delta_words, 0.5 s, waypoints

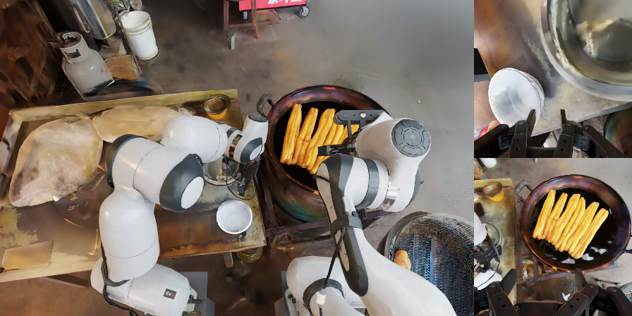R 287 714 445, -2 88 48, 100 2 0, 90. L 2 1057 480, -15 93 -33, 36 36 86, 42. Camera 1162, -2 86 52, 100 2 0

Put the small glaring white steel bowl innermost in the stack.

L left 8 up 4 near 22 tipaway 1 cw 4 tipright 1 open 1
